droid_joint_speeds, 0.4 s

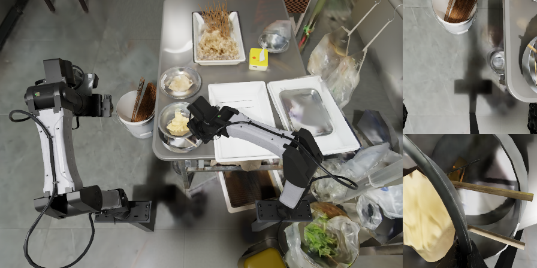R joints 51 102 81 -39 0 93, 280 37 132, 32 39 -87, -58 -64 -50, 6. L joints 11 76 99 -85 7 10, 272 348 307, 47 -2 -88, -1 -100 2, 94. Camera -164 10 952, 47 0 -88, 0 -100 0

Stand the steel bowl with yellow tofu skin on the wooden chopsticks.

[0.00, 0.01, -0.01, 0.01, 0.01, 0.00, 1.00, 0.00, 0.00, 0.00, 0.00, 0.00, 0.00, 0.00]
